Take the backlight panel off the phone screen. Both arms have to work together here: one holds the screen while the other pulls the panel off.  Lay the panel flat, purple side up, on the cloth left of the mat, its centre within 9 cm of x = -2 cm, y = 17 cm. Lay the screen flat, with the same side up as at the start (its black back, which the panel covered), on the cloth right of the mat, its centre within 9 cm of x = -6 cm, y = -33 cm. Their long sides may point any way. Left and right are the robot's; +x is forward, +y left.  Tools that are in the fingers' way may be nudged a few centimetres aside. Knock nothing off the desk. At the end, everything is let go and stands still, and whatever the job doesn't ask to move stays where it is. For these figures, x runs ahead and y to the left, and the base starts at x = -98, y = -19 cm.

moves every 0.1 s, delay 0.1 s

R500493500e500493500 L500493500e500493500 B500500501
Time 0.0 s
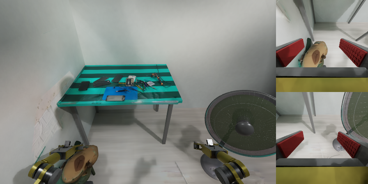C536 R603701378502565576600500497084e607648235 L391705378499566575600499502085e388648235 E500536

R500486500e500486500 L500489498e501486499
R500483500e500483500 L500486498e501483499
R500483500e499483500 L499484498e500483499
R500483500e500483500 L499484498e500482499
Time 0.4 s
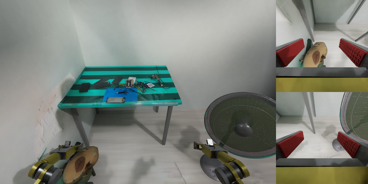C535 R608698381502565576600500498084e612645238 L396702380499566575600499502085e393645237 E500536

R500482500e500482500 L500485499e500482500
R500482500e500483500 L500485499e500483500
R500483500e500483500 L499484499e501483500
R500483500e499482500 L500484499e501482500
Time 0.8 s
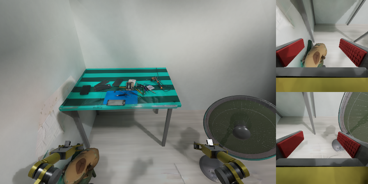C535 R605698379503565576600500495084e606645236 L393702382501566575600499500085e387645240 E500536

R500483500e499482500 L501485498e500482499
R500483500e500483500 L500485498e500483499
R500483499e500483500 L499484499e500483500
R500483500e500483500 L499484499e500483500
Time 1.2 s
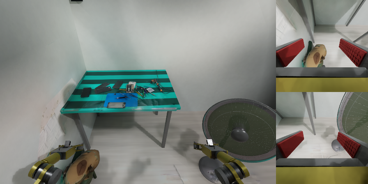C535 R609697382501565576600500498084e614644239 L398700380499566575600499503085e396644238 E500536

R500483500e500483500 L500484499e501483499
R500482500e500483500 L500485498e501483499
R500482500e499482500 L500485498e500482499
R500488500e499488500 L499490499e500488500
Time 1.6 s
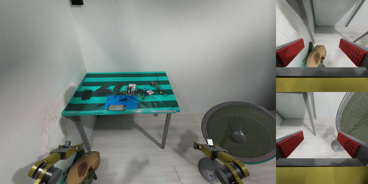C536 R607703384502565576600500497084e611650241 L395706383499566575600499502085e392650241 E500536

R500495500e500495500 L499497499e501495500
Re500498500 Le501498499
Re500498500 L500501498e500498499
Re500498500 L500501498e500498499
Re499498500 Le501498500
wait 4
R497499498499502501500 L502498500
R494499497498503503500 L504497500499501500500
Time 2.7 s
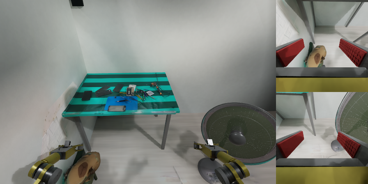C536 R603698381503566575600500496084e606645238 L391702381499566575600499502085e388645239 E500536

R481496494496508507500e493500506 L513492500498503500500
R471493490494513511500e482501509 L522486501498505501500
R464491488493514513500 L526483501497506501500
R461491486491517514500 L528482501496506500500
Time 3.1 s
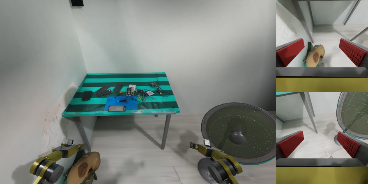C536 R594697376505572569597512481084e599646241 L398698380502569572600500497085e387645241 E500536

R459490486491517515500 L529481502497506500500
R459489488492516515500e476495518 L529481502497507501500
R461491487492516514500e486495518 L529481502497507501500
R464490488493515512500 L529480502497506501500
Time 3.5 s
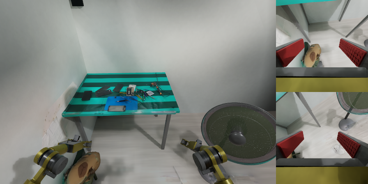C536 R577694370505582557584528453084e582644248 L410691380508573567599501487085e388645249 E500536

R462490488492516514500 L529481501497506501500
R461491487492516515500e484492518 L529481502497507500500
R461490488492516514500e500495521 L530480502497507500500
R463491487492515513500 L529480502497506501500
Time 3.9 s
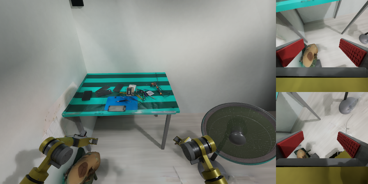C536 R561690364500589545561536429084e572640254 L422684380514577562597501477085e390643258 E500536

R462490487492516513500 L529481502497506501500
R462491487491516514500e503495520 L529480502497506501500
R462490488492515514500e505495519 L529480501496506500500
R464490487492516513500 L529481502496507500500
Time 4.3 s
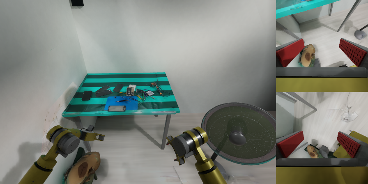C536 R544687357490594534532535412084e572638262 L434676381518581556595501468085e394640268 E500536

R462491486491516513500 L526481503498506501500e502487526
R461491486491517514500e503497511 L524483501498505501500e500487524
R462490486492517514500e505499508 L516489501498504500500
R463491486492516514500 L508494502
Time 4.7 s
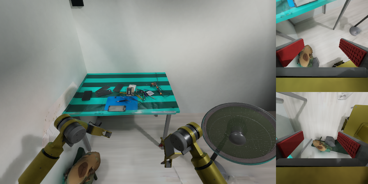C536 R527683351477594525499526403084e571636267 L445669381522583550592500460085e396635278 E500536

R462491486491516515500 L503497501
R461491485491517515500e503501500 Le492497504
R465492487492515513500e505502499 Le490497504
R469494488493513511500
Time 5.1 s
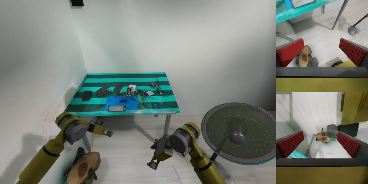C536 R511678346462590521469509405084e571636267 L447668381523584550591499459085e396634281 E500536

R480495492496508507500
R490497495498503504500e511502504
R496499498e513502507
hold
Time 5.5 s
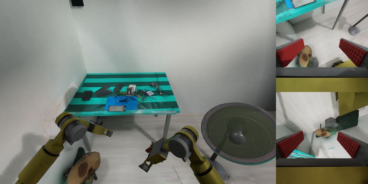C536 R503678342455587520459499409084e572637266 L447668381523584550591499459085e395634281 E500536

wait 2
B505499503
B510498505
B514496507
B517495508
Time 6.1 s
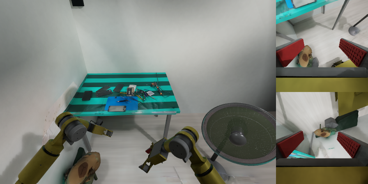C536 R509677341455587519458499409084e578636265 L452667381523584549591499459085e400632281 E500536

B518494508
B518494508
B518494509
B518495509
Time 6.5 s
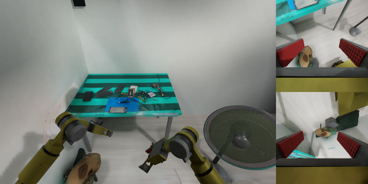C536 R507681343455587520458499409084e576641267 L451671383523584549591499459085e398637284 E500536

B518495509
B518495509
B518494509
B518494509
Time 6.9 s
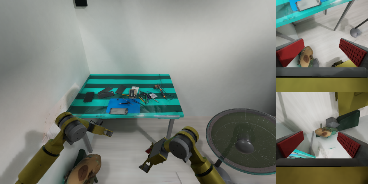C536 R507677341456587520457499410084e575637265 L451667382523584549591499458085e397632283 E500536

B518494509
B518494509
B518494509
B518494509
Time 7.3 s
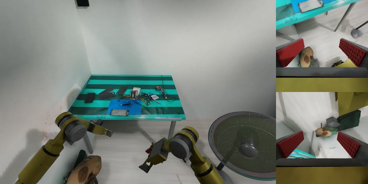C536 R508680341455587519460499408084e579639266 L452670380522584550592499461085e401635280 E500536

B518494509
B518495509
B518495509
B518495508
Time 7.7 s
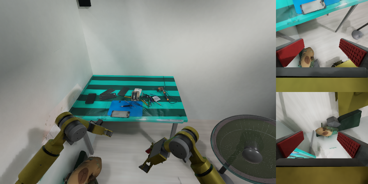C535 R507681341455587519459499409084e577641266 L450671381523584550591499459085e398637281 E500536

B518494509
B518494509
B518494509
B518494509
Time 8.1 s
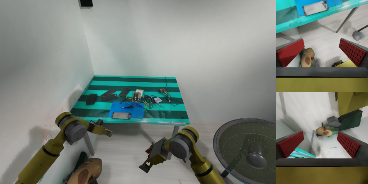C535 R507678342455587519459499409084e577637266 L450668381522584550592499460085e398633281 E500536

B518494509
B518494509
B518494509
B518494509
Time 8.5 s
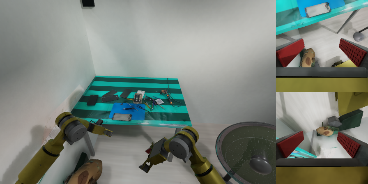C535 R508676345455587519460499409084e578636271 L451667384522584550592499460085e400632284 E500536

B518494508
B518495508
B518495509
B518495509
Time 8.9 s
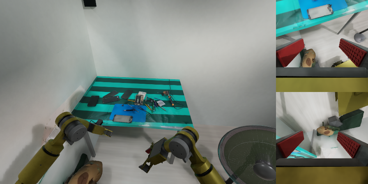C536 R508677345455587519459499409084e578637269 L451668384522584550592499460085e400633284 E500536

B517494509
B517494509
B517494509
B518494509
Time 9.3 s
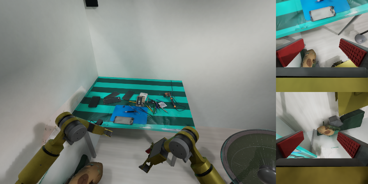C535 R511675342455587519460499409084e581635267 L454665381522584550592499460085e403631280 E500536

B518494509
B518494509
B518494509
B518494509
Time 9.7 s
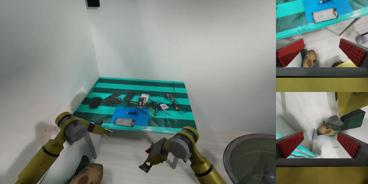C534 R506676344455587520458499409084e575636268 L450666384523584549591499459085e397632284 E500536

B518494509
B518494509
B518495509
B518495509
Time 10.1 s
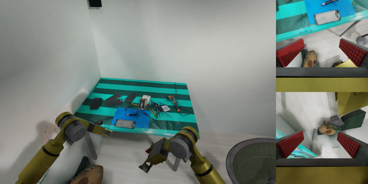C536 R506678341455587519459499409084e576638266 L450669381523584550591499460085e398634281 E500536

B518495508
B518494509
B518494509
B518494509
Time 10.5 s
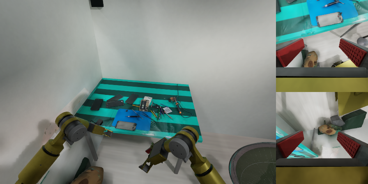C536 R512681339455587519460499408084e583641265 L455672378522584550592499460085e404637278 E500536

B517494509
B517494509
B517494509
B518494509
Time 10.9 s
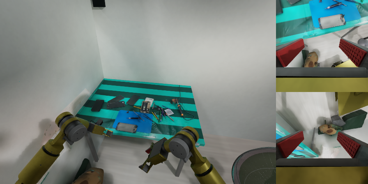C535 R508677342455587519459499409084e577637267 L451668382523584550591499459085e399633282 E500536

B518494509
B518494509
B518494509
B518494508
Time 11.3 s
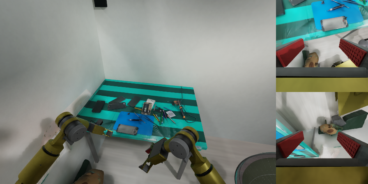C535 R505677341455587519458499409084e575637265 L449667381523584549591499459085e397633281 E500536

B518495508
B518495509
B518495509
B518494509
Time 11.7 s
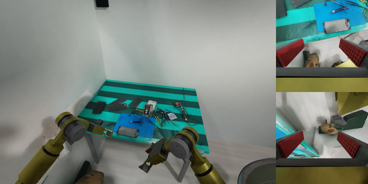C535 R510682338455587519459499409084e580642263 L453672378523584550591499459085e401637278 E500536

B518494509
B517494509
B517494509
B517494509
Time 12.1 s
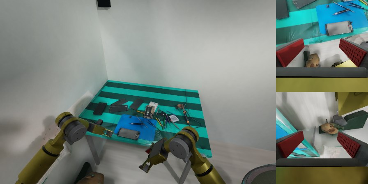C536 R506680340455587519458499409084e576640264 L450670380523584550591499459085e397635280 E500536

B518494509
B518494509
B518495509
B518495509
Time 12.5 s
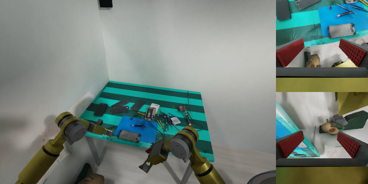C536 R505680340455587519459499409084e575639265 L449670380523584550591499460085e397635280 E500536

B518495509
B518495509
B518495508
B518495508
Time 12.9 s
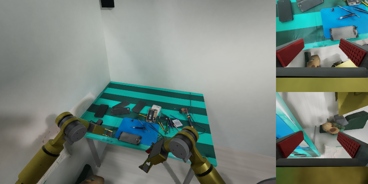C535 R510677342455587519460499408084e581637268 L453667381522584550592499461085e402633281 E500536

B518495509
B518495509
B518495509
B518496509
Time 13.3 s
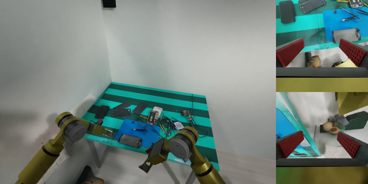C537 R506682339455587520458499409084e576642263 L450672379523584549591499459085e397638279 E500536

B518496509
B518496509
B518496509
B518496509
